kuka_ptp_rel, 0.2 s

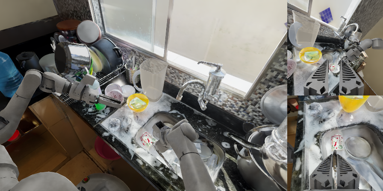R joints 10 -64 -81 -106 29 -41 47, 477 -160 114, 6 38 -92, 98 -20 -2, 15. L joints 64 20 -21 -142 -55 78 -20, 449 78 316, 56 -72 -42, -54 -70 47, 48. Camera 116 -378 930, 54 46 -71, 65 -76 0

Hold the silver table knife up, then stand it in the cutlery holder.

R: PTP_REL {A1 -2.87, A2 -5.59, A3 6.30, A4 -2.71, A5 5.34, A6 4.99, A7 0.40}
R: GRIP(11.6)
L: GRIP(47.6)
